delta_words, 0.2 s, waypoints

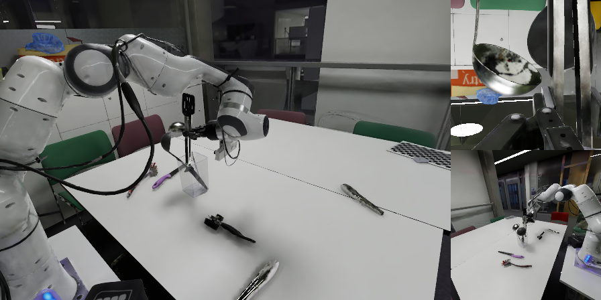R -167 339 920, -84 20 50, -51 1 -86, 29. Camera 643, -2 42 91, 100 5 0

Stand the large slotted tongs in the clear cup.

R right 3 down 41 near 7 tipaway 2 cw 1 close 29
